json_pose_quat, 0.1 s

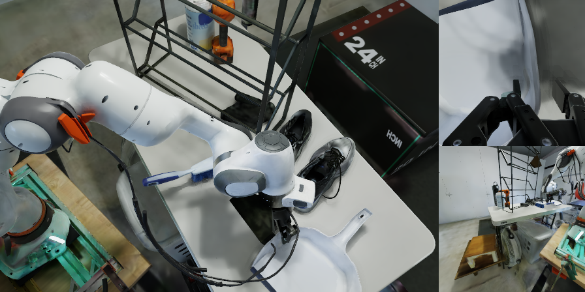R 440 -549 30, -10 -32 -94, 29 90 -34, 44. Camera 134 -605 947, 37 34 -86, 68 -74 0
{"arm": {"position": [0.440, -0.549, 0.030], "rotation": [0.027, -0.152, -0.973, 0.171], "gripper": 0.044}}

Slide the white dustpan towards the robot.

{"arm": {"position": [0.442, -0.551, 0.032], "rotation": [0.027, -0.152, -0.973, 0.172]}}
